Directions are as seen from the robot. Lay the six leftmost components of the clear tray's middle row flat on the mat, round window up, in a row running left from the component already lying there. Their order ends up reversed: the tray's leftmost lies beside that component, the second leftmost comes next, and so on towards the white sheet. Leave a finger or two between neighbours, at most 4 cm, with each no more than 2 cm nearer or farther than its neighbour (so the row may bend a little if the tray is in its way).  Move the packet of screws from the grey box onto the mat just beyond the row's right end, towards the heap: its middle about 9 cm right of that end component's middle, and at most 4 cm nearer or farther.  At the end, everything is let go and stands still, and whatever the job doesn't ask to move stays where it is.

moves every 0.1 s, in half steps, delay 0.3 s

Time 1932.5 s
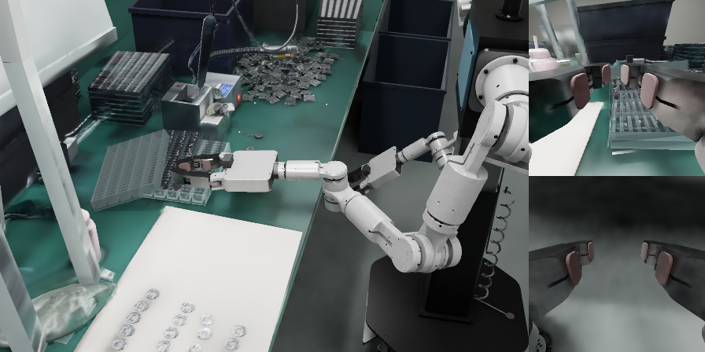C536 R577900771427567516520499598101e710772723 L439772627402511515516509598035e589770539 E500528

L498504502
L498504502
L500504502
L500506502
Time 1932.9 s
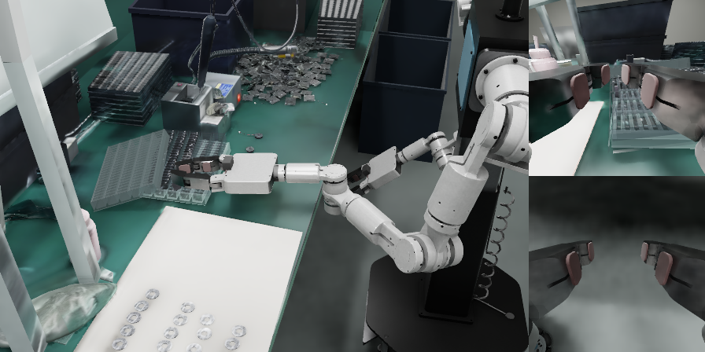C536 R577900771427567516520499598101e710772723 L439773627402510515516509598030e590770540 E500528

L500504502
hold
hold
hold
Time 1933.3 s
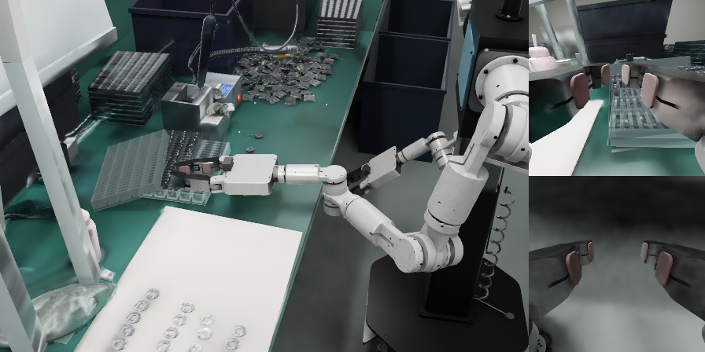C536 R577900771427567516520499598101e710772723 L439774627402510515516509598035e590770540 E500528

hold
hold
hold
hold
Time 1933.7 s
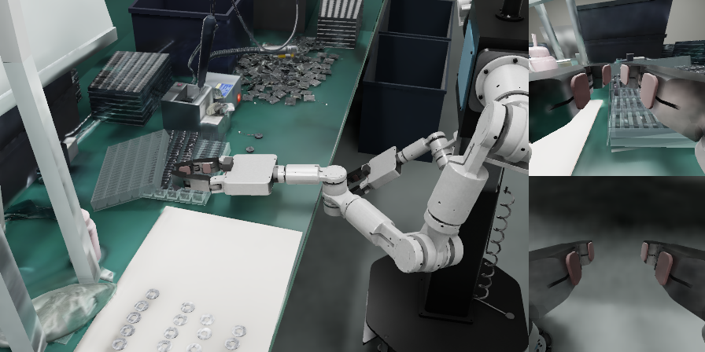C536 R577900771427567516520499598101e710772723 L439774627402510515516509598028e590771540 E500528

hold
hold
hold
hold
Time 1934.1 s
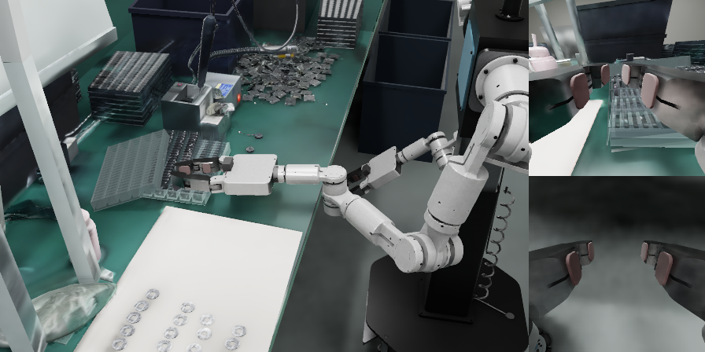C536 R577900771427567516520499598101e710772723 L439774627402510515516509598032e590771540 E500528

hold
hold
hold
hold
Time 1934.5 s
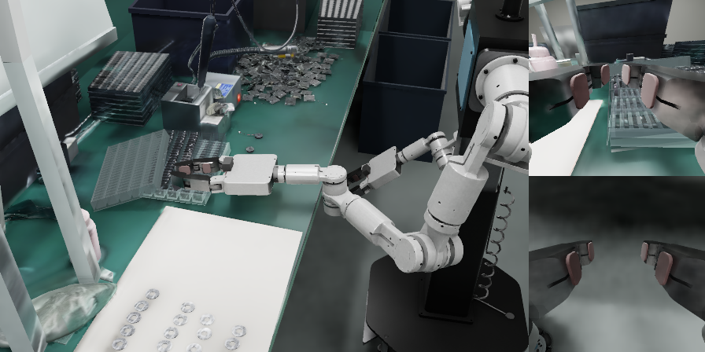C536 R577900771427567516520499598101e710772723 L439774627402510515516509598035e590771540 E500528

hold
hold
hold
hold
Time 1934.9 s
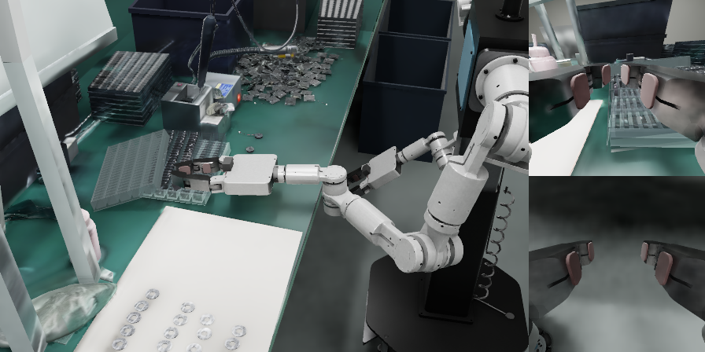C536 R577900771427567516520499598101e710772723 L439774627402510515516509598035e590771540 E500528

hold
hold
hold
hold
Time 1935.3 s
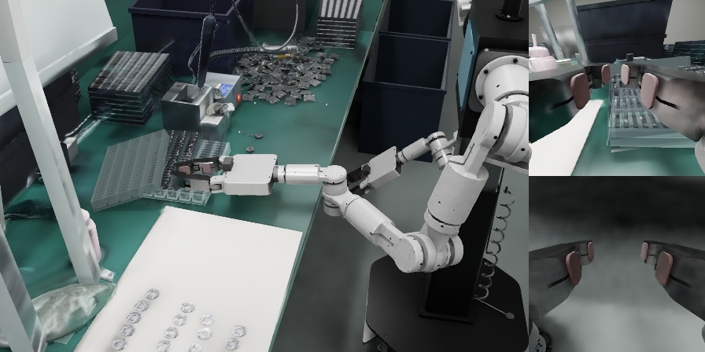C536 R577900771427567516520499598101e710772723 L439774627402510515516509598029e590771540 E500528

hold
hold
hold
hold
